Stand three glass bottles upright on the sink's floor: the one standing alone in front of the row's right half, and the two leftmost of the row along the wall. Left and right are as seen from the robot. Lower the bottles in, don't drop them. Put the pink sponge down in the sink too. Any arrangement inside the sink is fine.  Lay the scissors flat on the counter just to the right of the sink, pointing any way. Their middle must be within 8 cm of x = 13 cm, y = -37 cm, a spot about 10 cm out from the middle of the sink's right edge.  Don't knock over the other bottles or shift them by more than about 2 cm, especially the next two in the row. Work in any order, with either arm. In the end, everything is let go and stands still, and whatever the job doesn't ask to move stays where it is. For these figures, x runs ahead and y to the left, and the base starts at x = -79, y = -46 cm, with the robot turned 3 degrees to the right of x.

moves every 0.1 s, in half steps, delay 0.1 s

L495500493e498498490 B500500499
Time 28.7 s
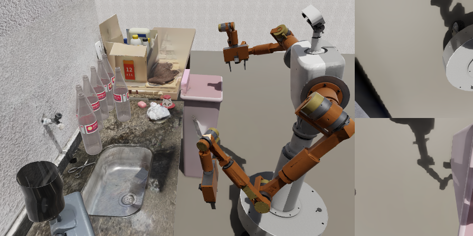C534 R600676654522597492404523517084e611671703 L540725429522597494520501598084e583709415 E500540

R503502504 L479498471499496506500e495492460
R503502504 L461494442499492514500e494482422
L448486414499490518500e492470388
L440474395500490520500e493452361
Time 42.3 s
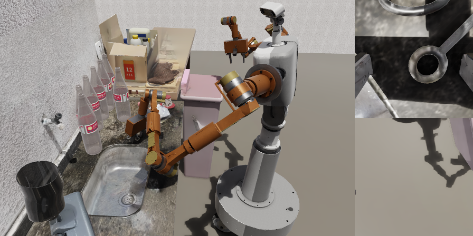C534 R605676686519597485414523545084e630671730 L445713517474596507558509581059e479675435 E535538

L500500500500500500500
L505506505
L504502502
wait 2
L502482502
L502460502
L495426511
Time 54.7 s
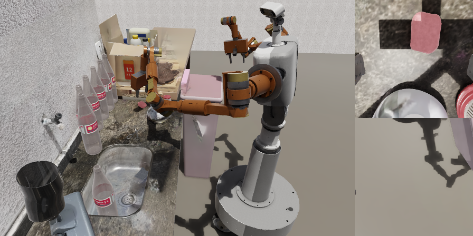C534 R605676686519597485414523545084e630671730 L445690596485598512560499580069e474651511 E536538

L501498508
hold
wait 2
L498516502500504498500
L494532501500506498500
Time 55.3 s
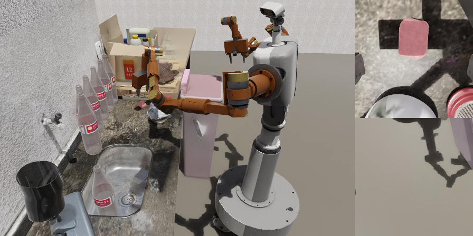C534 R606676686519597485414523545084e631671730 L445691599485598513561499579069e475650514 E536538

L490552503500510500500
L490568503498516500500
L490570503498510500500
L491562505
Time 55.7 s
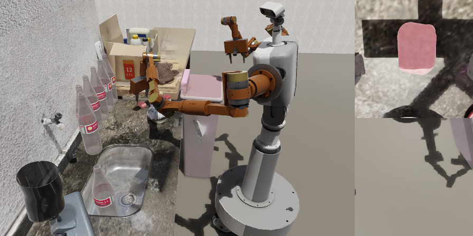C534 R606676686519597485414523545084e631671730 L443701600486598514567499574069e476654513 E536538

L493552505
L493544505
L498524504
L500506500
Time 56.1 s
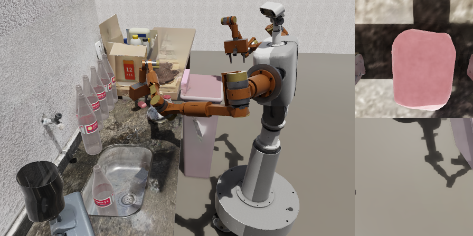C534 R606676686519597485414523545084e631671730 L441712600486598513567499574069e478657513 E536538

hold
hold
hold
L500500500500500500460
L500500500500500500460
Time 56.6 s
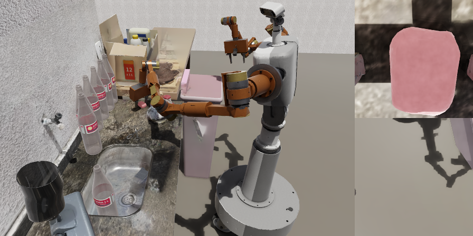C534 R606676686519597485414523545084e631671730 L441712600486598513568499574059e478657513 E536538

L500500500500500500460
L500500500500500500467
L500500500500500500475
L500500500500500500475
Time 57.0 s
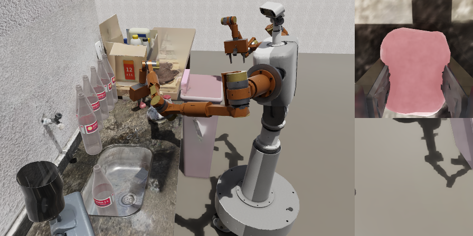C534 R606676686519597485414523545084e631671730 L441712600486598513568499574026e478657513 E536538

L500500500500500500475
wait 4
L498486486
L497474471
L496464437500498500490
L493454408500496500490
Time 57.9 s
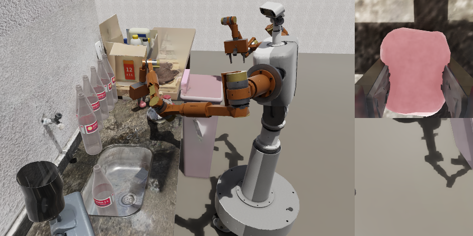C534 R606676686519597485414523545084e631671730 L442708597486598514569500573026e476658509 E536538

L494466384500492500490
L497478373500488500490
L498490365500486500490
L500492365500484500490
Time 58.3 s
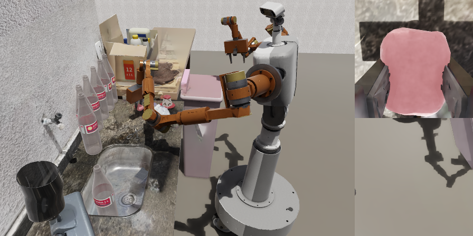C534 R606676686519597485414523545084e631671730 L441701573485598513564500577026e471663489 E536538

L500498363498480498490
L500500365500480500490
L500506365500478500490
L502512365498478500490
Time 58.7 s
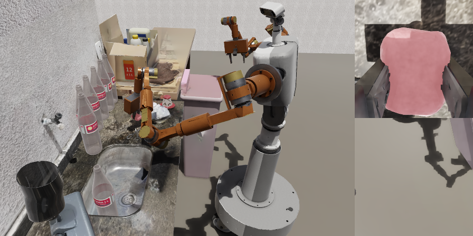C534 R606676686519597485414523545084e631671730 L441700545483598511552499585026e470668465 E536538

L502516365498478500490
L502520365500476500490
L502526365500476500490
L504530368498478500490
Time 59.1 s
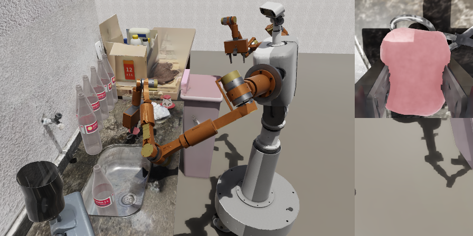C534 R606676686519597485414523545084e631671730 L442704517482598508537499593026e476672441 E536538

L504536368498480500490
L506542370500482500490
L509558376500480498490
L510570382498480498490
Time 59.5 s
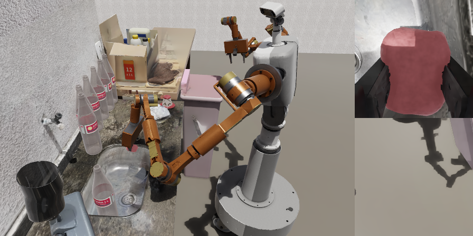C534 R606676686519597485414523545084e631671730 L442712491481598506523499597026e487672417 E536538

L516590401498482500490
L518606420498484500490
L515610445498492498490
L512606467
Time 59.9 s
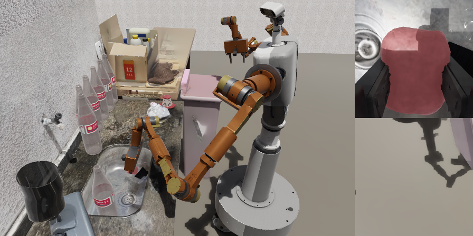C534 R605676686519597485414523545084e630671730 L444730472480598502511500599026e502674401 E536538

L506586485
L505570495
L502548500
L502534500
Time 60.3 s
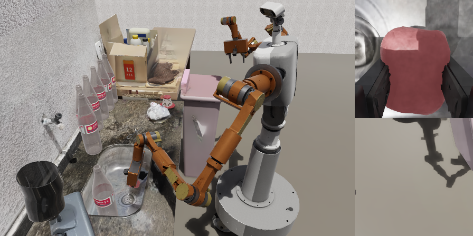C534 R605676686519597485414523545084e630671730 L445747469481598502509500600026e509678399 E536538

L500516500
L502504500
hold
hold
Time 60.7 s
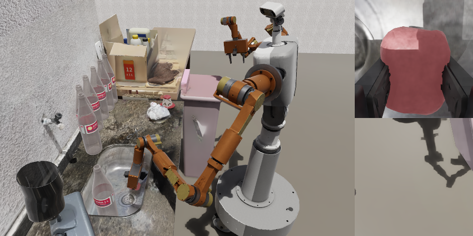C534 R605676686519597485414523545084e630671730 L445750468481598502509500600026e510679400 E536538

L500500500500498500540
L500500500500498500540
L500500500500500500532
L500500500500500500507
hold
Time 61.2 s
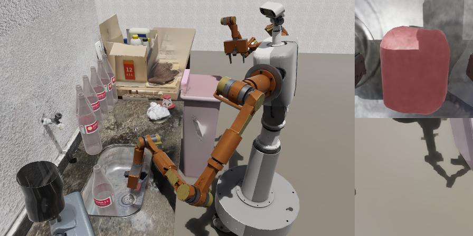C534 R605676686519597485414523545084e630671730 L445750468481598502509500600068e510679400 E536538

hold
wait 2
L500482500
L500462500
L500430502
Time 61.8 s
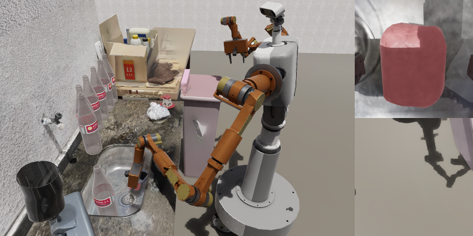C534 R605676686519597485414523545084e630671730 L446748469481598502510500600069e509678400 E536538

L498402500
L496384500
L496374500
L489370505
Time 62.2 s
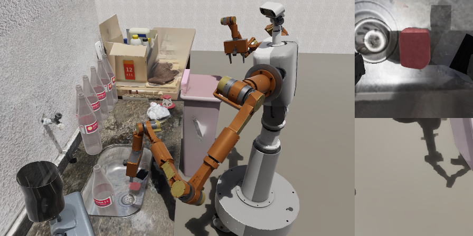C534 R605676686519597485414523545084e630671730 L446728468482598502510500600069e504672398 E536538

L485372508
L468376516501502504500
L453380524501502506500
L444384531501502506500
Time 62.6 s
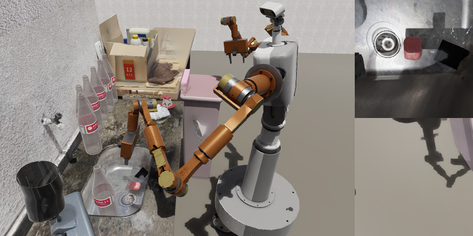C534 R605676686519597485414523545084e630671730 L442702471480598502510500599069e492663401 E536538

L439386535501504506500
L439386535503506506500
L439384535503506508500
L439386535501504508500
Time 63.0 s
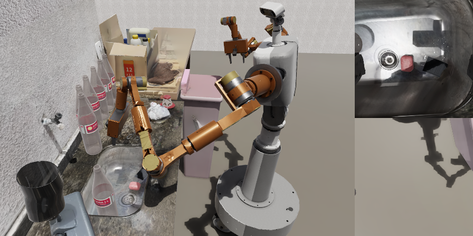C534 R605676686519597485414523545084e630671730 L430678477476597504513499599069e478653412 E536538

L439386537501504506500
L439384537503504506500
L439386537503504508500
L439388535501504508500
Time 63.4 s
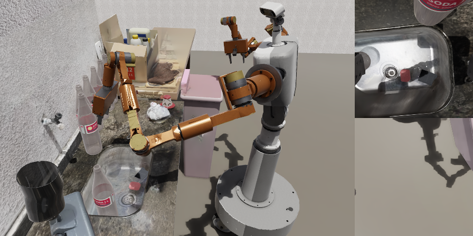C534 R605676686519597485414523545084e630671730 L417655484472596505516499599069e466641426 E536538

L439388537501504506500
L439394535503504506500
L441402535503504506500
L456428527
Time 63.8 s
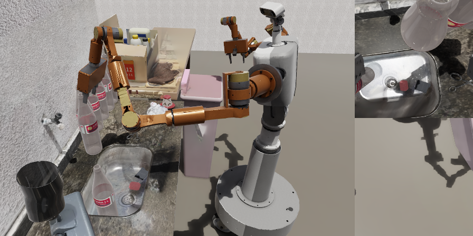C534 R605676686519597485414523545084e630671730 L404633491468595507519499598069e458628440 E536538

L469448520501502504500
L485476510
L496492503
hold
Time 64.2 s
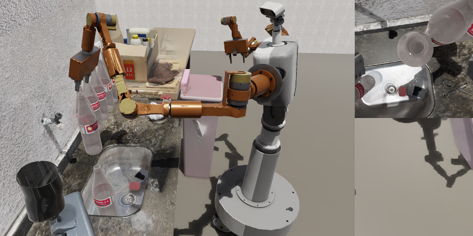C534 R606676686519597485414523545084e631671730 L398624495466594508521499598069e456621447 E536538

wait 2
L496520500
L492540501
L486558502
L483564504
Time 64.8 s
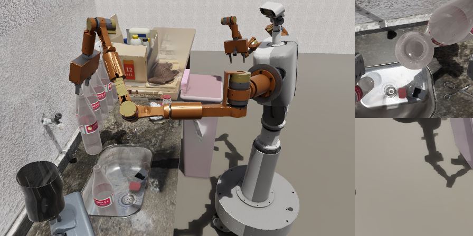C534 R606676686519597485414523545084e631671730 L397630496466594508521499598069e456624446 E536538

L483560504
L484552502
L490528501
L498508500
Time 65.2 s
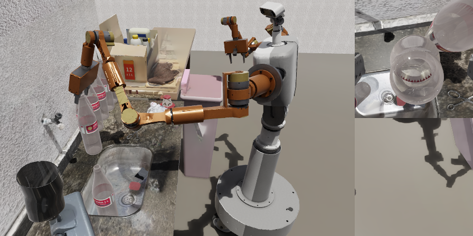C534 R606676686519597485414523545084e631671730 L394641496466594508521499598069e458629443 E536538

hold
hold
L500500500500500500460
L500500500500500500460
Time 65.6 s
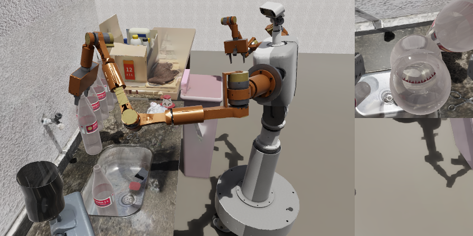C534 R606676686519597485414523545084e631671730 L394642496466594508520499598059e458630443 E536538

L500500500500500500460
L500500500500500500467
L500500500500500500473
L500500500500500500473
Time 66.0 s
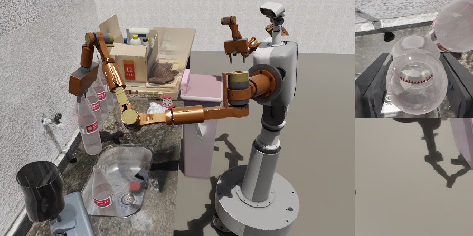C534 R606676686519597485414523545084e631671730 L394642496466594508521499598028e458630443 E536538

L500500500500500500473
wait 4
L507486491
L513474479
L532472455
L547472431500496500490
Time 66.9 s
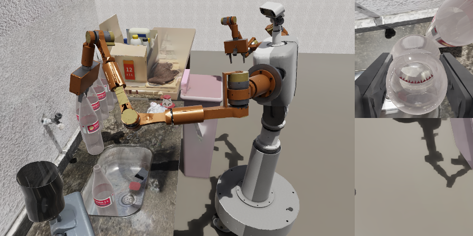C534 R606676686519597485414523545084e631671730 L396639494467594508522499598029e458629441 E536538

L559486410500494500490
L562498401500492500490
L562506401500490500490
L562508403498490500490
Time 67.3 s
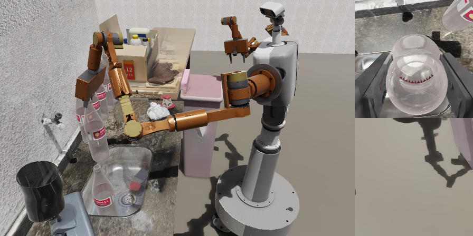C534 R606676686519597485414523545084e631671730 L409637476467594507518499598029e463631426 E536538

L552530420498490500490
L542552433500490500490
L530584449500492500490
L523606460498492500490
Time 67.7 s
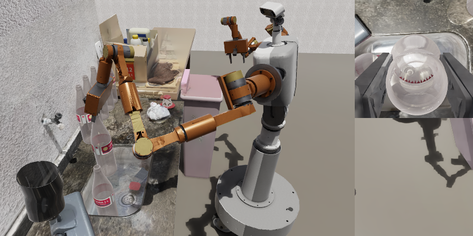C534 R605676686519597485414523545084e630671730 L419645460467594505511499599029e474636408 E536538

L520616470498492498490
L515612478
L510600487
L505582495
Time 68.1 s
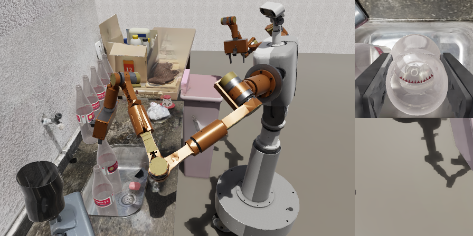C534 R605676686519597485414523545084e630671730 L423667454467594503506499600029e486646396 E536538

L502556498
L500536498
L498524500
L498522500
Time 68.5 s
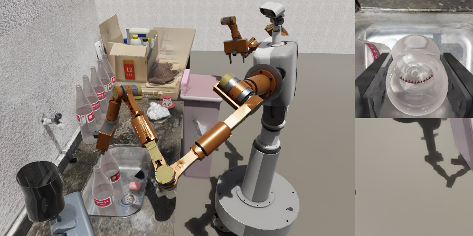C534 R605676686519597485414523545084e630671730 L423679453468595503505499600029e491651394 E536538

L500512500
hold
hold
hold
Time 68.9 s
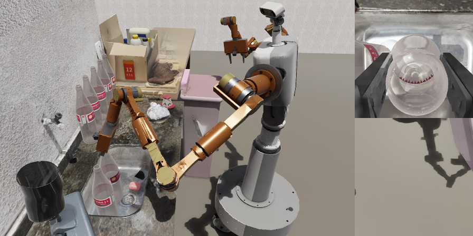C534 R605676686519597485414523545084e630671730 L423680453467594503505499600029e492652394 E536538

L500500500500500502532
L500500500500500502532
L500500500500500500522
hold
hold
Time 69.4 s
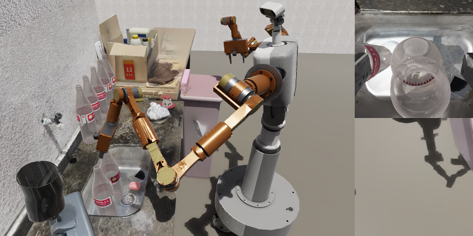C534 R605676686519597485414523545084e630671730 L422680453466594503505499600060e491652394 E536538

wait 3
L500482500
L500464500
L495432505
L493410511
L477406535
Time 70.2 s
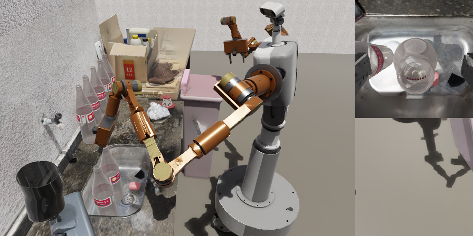C534 R605676686519597485414523545084e630671730 L422670454466594502506500600060e487647396 E536538

L466412558500504502500
L453422581502510502500
L445432596502512500500
L445436602502512500500
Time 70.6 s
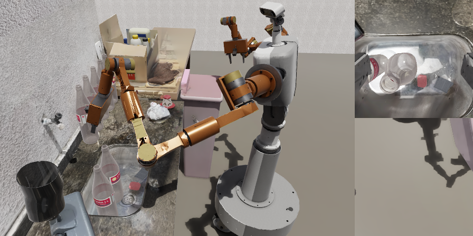C534 R605676686519597485414523545084e630671730 L415654466466594503509500600060e474639410 E536538

L444436604502514502500
L447438602500514502500
L447438600500514502500
L447438600502514500500
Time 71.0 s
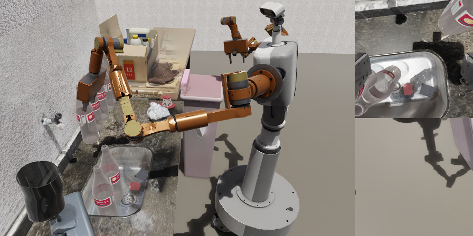C534 R605676686519597485414523545084e630671730 L403642487467594506519500598060e461632433 E536538

L447438600502514500500
L452440595500512502500
L455444587500510502500
L468458564
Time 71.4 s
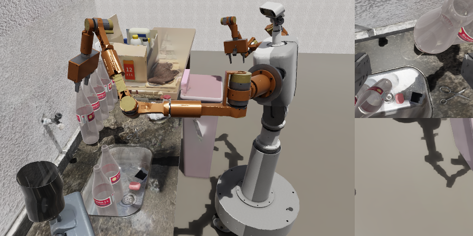C534 R605676686519597485414523545084e630671730 L392630506467594510528500596060e455621454 E536538

L478468548
L489484525
L497494508
L500500500
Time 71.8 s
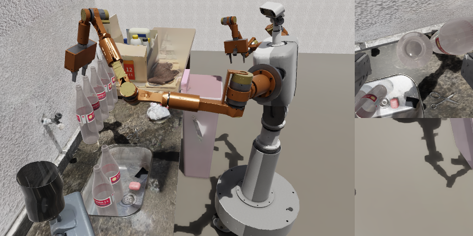C534 R606676686519597485414523545084e631671730 L388625516467594511530500595060e454614465 E536538

hold
hold
L496518498
L495540495
L488558497
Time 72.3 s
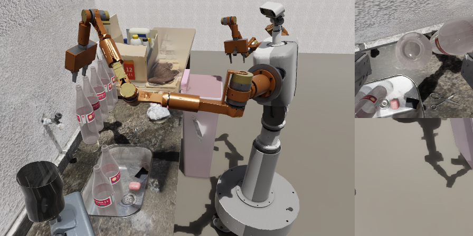C534 R606676686519597485414523545084e631671730 L388627516467594511531500595060e454616464 E536538

L484564500
L484560502
L486552502
L492528501
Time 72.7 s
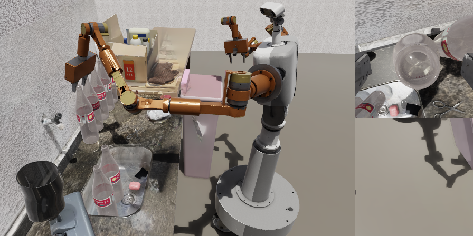C534 R606676686519597485414523545084e631671730 L385639516467594511531500595060e455622462 E536538

L498508500
hold
hold
hold
L500500500500502500460
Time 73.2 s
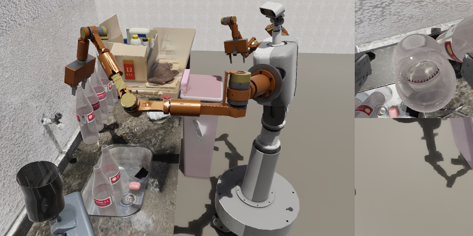C534 R606676686519597485414523545084e631671730 L384642516467594510530500595060e455624461 E536538

L500500500500502500460
L500500500500500500460
L500500500500500500472
L500500500500500500473
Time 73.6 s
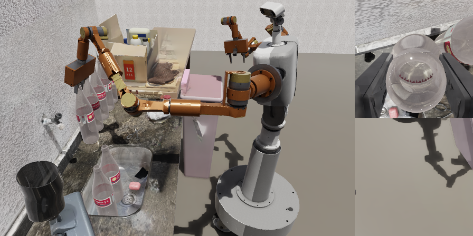C534 R606676686519597485414523545084e631671730 L384642516467594511531500595028e455624461 E536538

L500500500500500500473
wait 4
L507488491
L516474482
L543470463
L561468445
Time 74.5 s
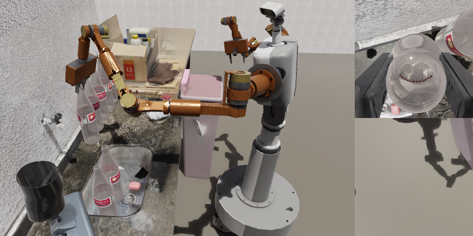C534 R606676686519597485414523545084e631671730 L388639514468594510532500595028e455624459 E536538

L581484433
L591498426500498500490
L591506426
L588508426
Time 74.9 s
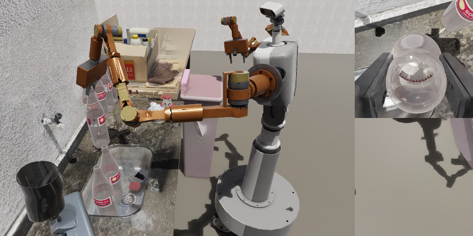C534 R606676686519597485414523545084e631671730 L405636500468594510531500595028e457629444 E536538

L574528438500498500490
L559550449
L541582459500496500490
L528606467
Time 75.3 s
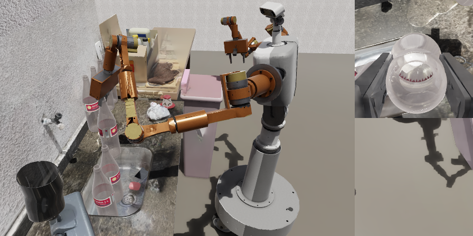C534 R605676686519597485414523545084e630671730 L419644488468594510530500595028e463637429 E536538

L521618474
L515616480
L508600487
L505586493
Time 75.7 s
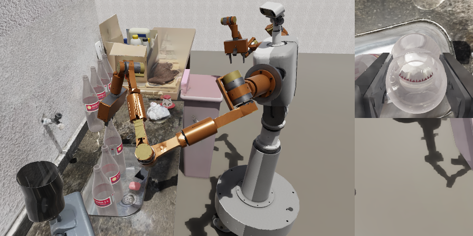C534 R605676686519597485414523545084e630671730 L423667483468594510529500596028e473648416 E536538

L502560498
L502538498
L500526500
L500522500
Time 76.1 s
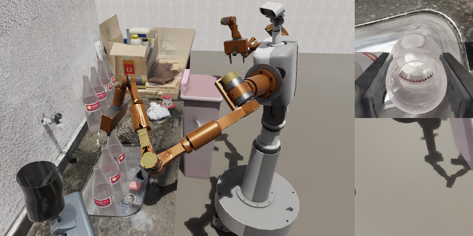C534 R605676686519597485414523545084e630671730 L424678483468594510528500596028e478654412 E536538

L500512500
hold
hold
hold
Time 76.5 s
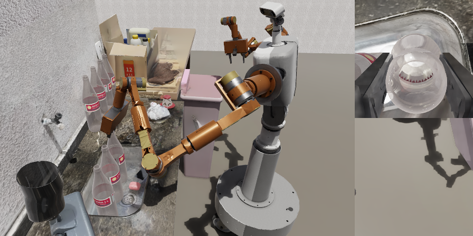C534 R605676686519597485414523545084e630671730 L424680483468594510528500596028e478654411 E536538

L498500500500500500533
L498500500500500500533
L500500500500500500523
hold
hold
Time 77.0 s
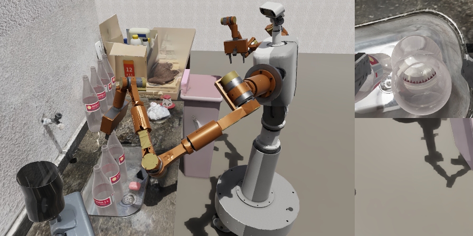C534 R605676686519597485414523545084e630671730 L423679483467594510528499596060e478654411 E536538

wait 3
L500484500
L500470500
L502442500
L506422499
L523410493
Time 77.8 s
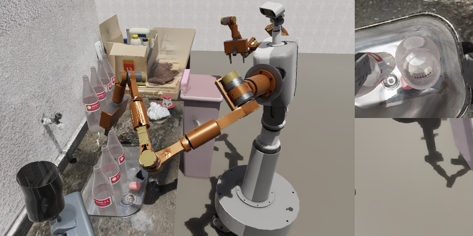C534 R605676686519597485414523545084e630671730 L424671482468594510528500596060e476651413 E536538

L542408489
L556422485
L563438482
L550460484
